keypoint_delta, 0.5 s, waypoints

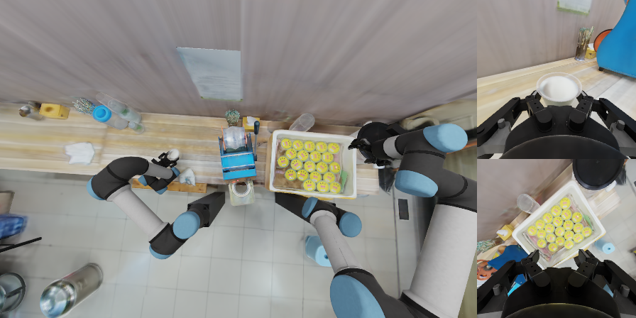R 535 662 118, 0 100 3, 74 2 -67, 85. L -530 1177 206, 56 38 73, 80 -1 -60, 75. Camera 1280, -1 99 15, 100 1 0

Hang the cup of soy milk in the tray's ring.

R500500500 L498459506480501527475499504
